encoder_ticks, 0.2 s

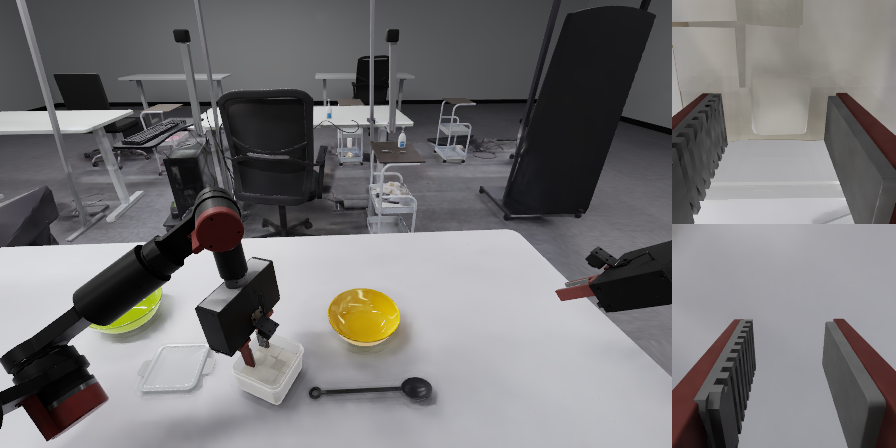R joints 153 -58 -79 -93 54 125 -21, 521 -401 164, 54 37 -76, 57 -82 0, 26. L joints -147 -94 142 -84 -52 116 46, 489 149 47, -3 -8 -100, -92 40 0, 36. Torso joints 397. Base. Camera 100 2 541, 86 0 -50, 0 -100 0
3784,1388,1144,991,2667,3475,1805,26,370,977,3663,1090,1462,3370,2576,36,397,0,0,2048

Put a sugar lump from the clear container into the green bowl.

3784,1388,1144,991,2667,3475,1805,25,373,977,3663,1090,1462,3370,2576,36,397,0,0,2048
